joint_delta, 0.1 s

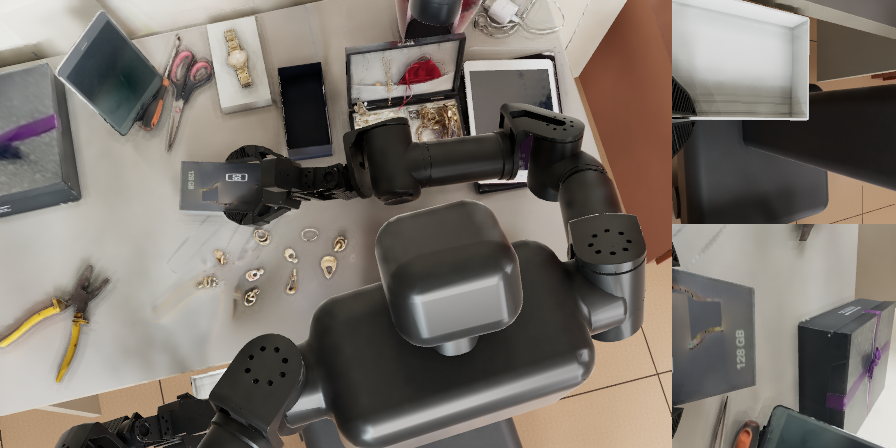R joints -54 -18 80 -106 -49 35 -10, 392 234 68, 34 82 -45, 94 -31 15, 86. L joints -76 133 -130 -121 -2 -35 -47, 12 332 -12, -4 -61 -79, -100 7 0, 2. Camera -98 178 1497, 25 -8 -97, -29 -96 0

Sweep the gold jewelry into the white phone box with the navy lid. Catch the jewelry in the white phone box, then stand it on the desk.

R513500514520515481507495 L497492503499509509497498
